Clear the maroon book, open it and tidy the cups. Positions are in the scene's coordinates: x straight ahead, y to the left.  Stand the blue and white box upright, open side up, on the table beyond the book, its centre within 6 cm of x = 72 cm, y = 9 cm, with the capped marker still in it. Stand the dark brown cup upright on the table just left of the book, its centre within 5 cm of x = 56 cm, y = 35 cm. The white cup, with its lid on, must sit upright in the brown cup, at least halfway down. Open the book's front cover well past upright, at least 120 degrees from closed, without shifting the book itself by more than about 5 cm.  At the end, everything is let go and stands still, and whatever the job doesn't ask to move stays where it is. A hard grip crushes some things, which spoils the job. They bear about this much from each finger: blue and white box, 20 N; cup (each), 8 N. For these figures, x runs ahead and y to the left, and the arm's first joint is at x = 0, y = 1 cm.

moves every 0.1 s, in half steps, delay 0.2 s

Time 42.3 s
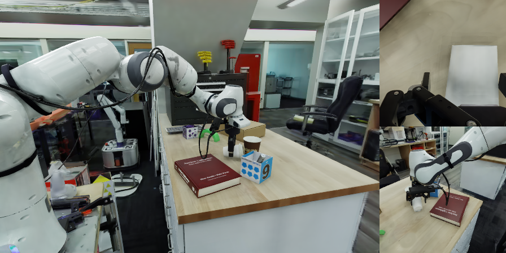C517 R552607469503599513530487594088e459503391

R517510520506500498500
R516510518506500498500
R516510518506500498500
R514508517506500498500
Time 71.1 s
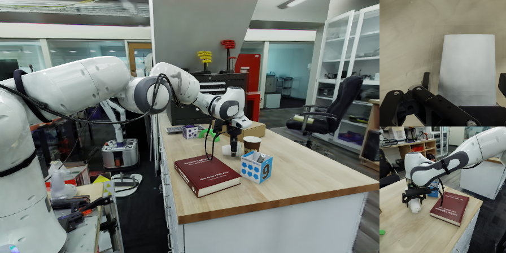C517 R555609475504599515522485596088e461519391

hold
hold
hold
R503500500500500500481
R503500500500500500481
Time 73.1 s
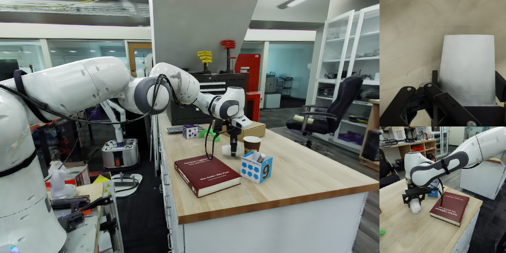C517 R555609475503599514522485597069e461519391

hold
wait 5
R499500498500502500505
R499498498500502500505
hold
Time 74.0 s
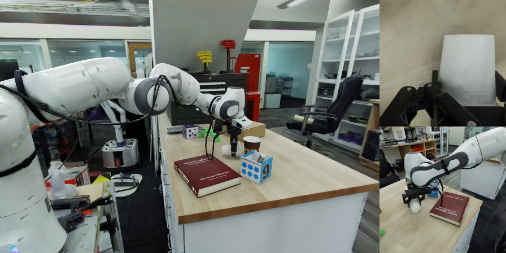C517 R555609475504599515522485596070e461520391

hold
hold
hold
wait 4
R500498500500500500494
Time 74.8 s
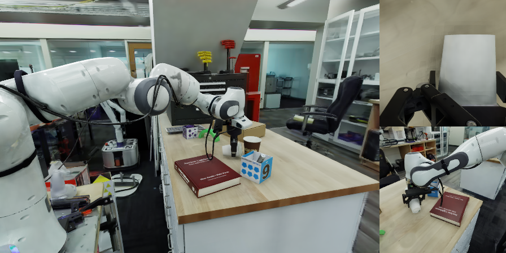C517 R555609475504599514522485596074e461520391

R498498501500500500494
hold
hold
hold
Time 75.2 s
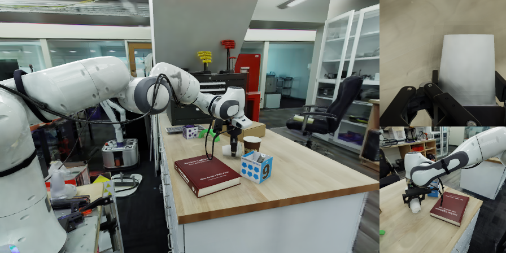C517 R555609475504599514522485596068e461519391

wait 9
R503500500500500500506
R503500500500500500506
R503500500500500500505
hold
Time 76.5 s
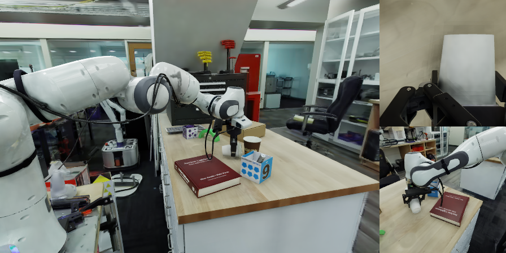C517 R555609475503599514522485596072e461519391

hold
hold
hold
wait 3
R499504498500500500494
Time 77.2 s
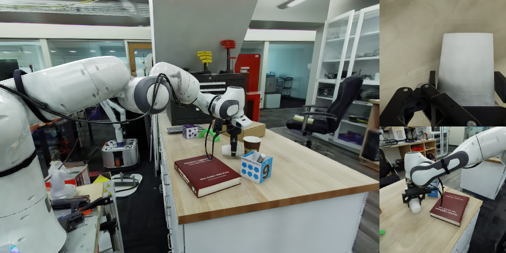C517 R555608475504599514522485596075e461519391

R499504498500500500494
R499502498500500500495
hold
hold
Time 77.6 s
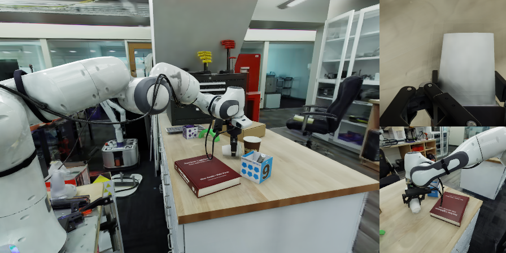C517 R555609475504599514522485596069e461519391

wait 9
R499490498
R499480498499500498500
R495474497497502490500
R489470496493502482500
R483466496488502474500
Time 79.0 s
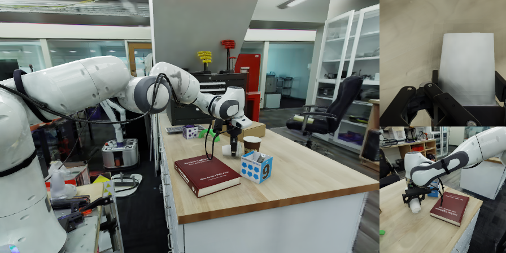C517 R556608475505599515522485596068e461517392

R476462494484504469500
R472462492483504465500
R471464491482506463500
R472466489482506460500
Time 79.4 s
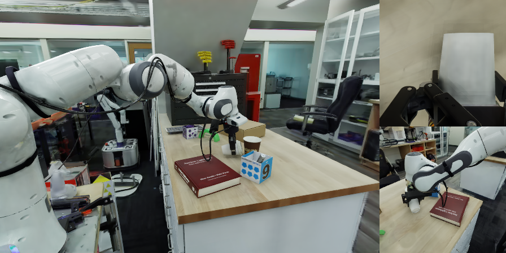C517 R556606476518598511522485596068e456508395

R474468491481506459500
R475474495482504457500
R476478500482504457500
R477480504484504456500
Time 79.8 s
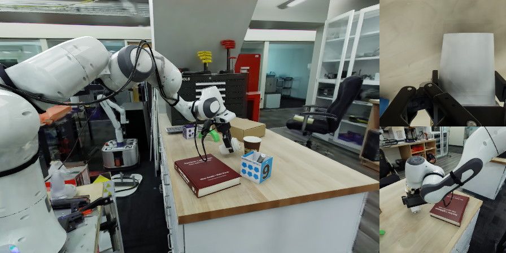C517 R553603476538592501522490597068e446500401

R480480507484504456500
R485484510488502468500
R489488515488500468500
R493490516489500465500
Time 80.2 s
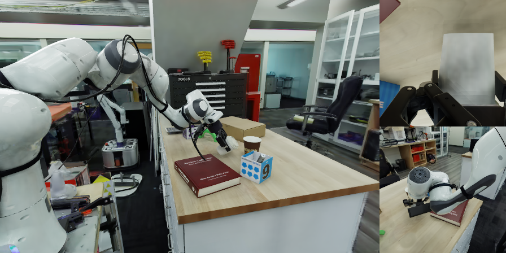C517 R550601474556582491524493597068e435498408

R499492517491498471500
R495496522491496471500
R494498524489496472500
R498498523492496478500
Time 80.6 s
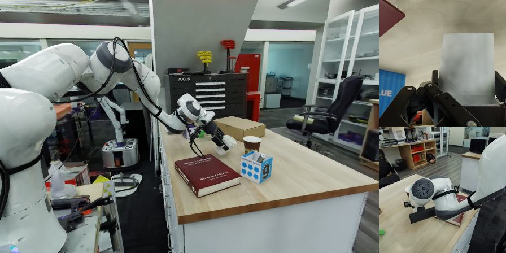C517 R548599474566573486526495596068e426501412

R500500524495496485500
R501500523498496491500
R503496521498494494500
R503496521498494494500
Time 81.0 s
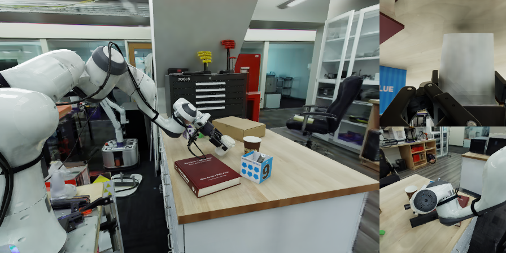C517 R547599474572567483527495596068e422504415

R500496524498494494500
R500498524499494496500
R500500521
R503502513
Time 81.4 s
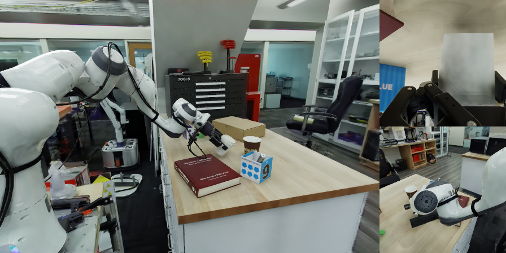C517 R547599475573566484525496597068e422504415

R505502506
R505502503
R504500502
hold
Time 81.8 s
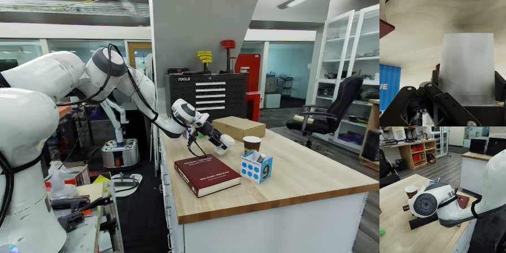C517 R547599477574565485524496597068e421505415

hold
hold
hold
hold
hold
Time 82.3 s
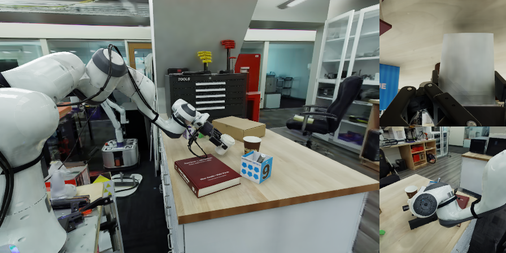C517 R548599477575565485524496597068e422506415

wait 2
R502470499497502490500
R503438497492504478500
R506410495487506466500
R503396492483508462500
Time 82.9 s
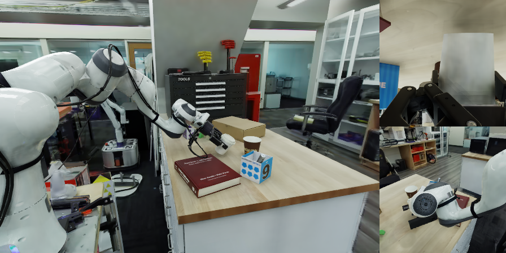C517 R548597477576563485523495597068e421506415

R501394486482510457500
R503392482482510457500
R516398476482510457500
R531400471482510457500
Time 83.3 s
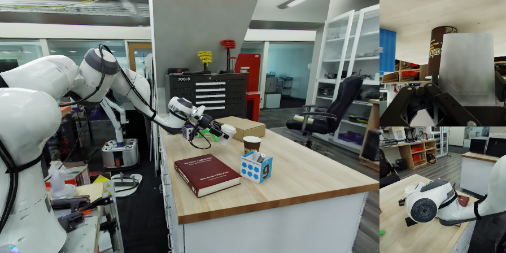C517 R550583478585548480524497597068e415507417

R551418464485510460500
R568430466487508464500
R581454465489508472500
R589470469492506478500
